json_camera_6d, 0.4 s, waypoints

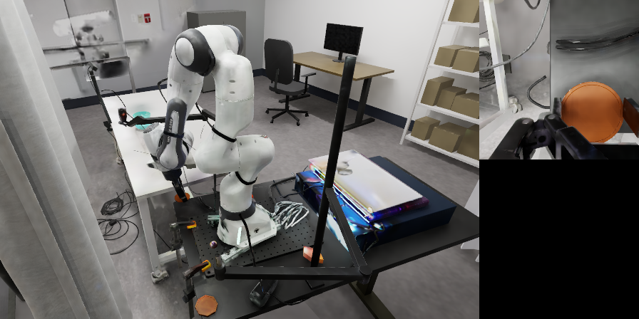R -242 156 1257, 24 79 56, 34 48 -81, 65. Camera 836, 0 -86 -51
{"arm": {"position": [-0.242, 0.156, 1.257], "rotation": [0.911, -0.384, 0.151, 0.335, 0.478, -0.812], "gripper": 0.065}}

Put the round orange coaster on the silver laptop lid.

{"arm": {"position": [-0.243, 0.030, 1.193], "rotation": [0.967, -0.183, -0.179, -0.063, 0.506, -0.860], "gripper": 0.026}}
